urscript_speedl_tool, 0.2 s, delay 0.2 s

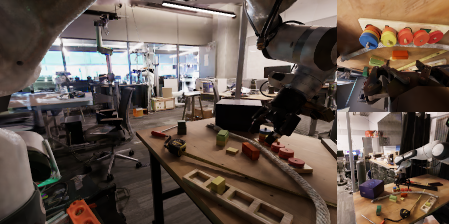R 271 198 491, -59 81 -3, 3 -1 -100, 84. Camera 258, -1 21 98, 100 3 0

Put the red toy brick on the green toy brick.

speedl(in_tool([-0.002, -0.002, 0.001, 0.00, 0.00, 0.00]), a=5)
rq_move(1)
